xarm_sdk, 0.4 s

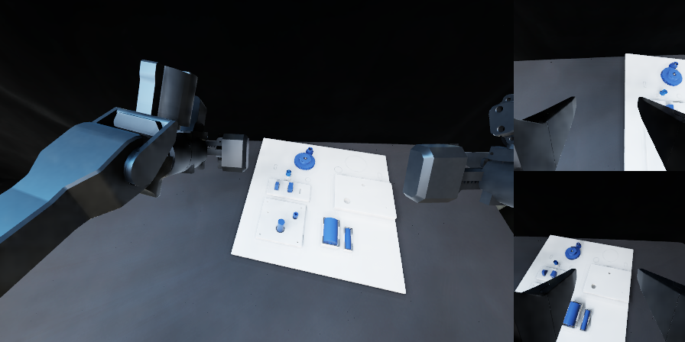R 354 -241 292, 79 2 -62, 2 -100 -1, 61. L 450 123 204, 69 -10 -71, -11 -99 4, 62. Camera 157 14 537, 58 2 -81, 1 -100 -2
right.set_servo_cartesian([353.5, -241.2, 291.8, -179.0, -52.0, 0.4])
right.set_gripper_position(600)
left.set_servo_cartesian([450.4, 123.1, 204.4, 177.0, -44.3, -4.2])
left.set_gripper_position(608)

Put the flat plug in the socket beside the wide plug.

right.set_servo_cartesian([353.8, -241.4, 291.7, -179.0, -52.0, 0.4])
right.set_gripper_position(601)
left.set_servo_cartesian([379.1, 221.2, 281.3, 177.8, -51.3, -0.6])
left.set_gripper_position(603)
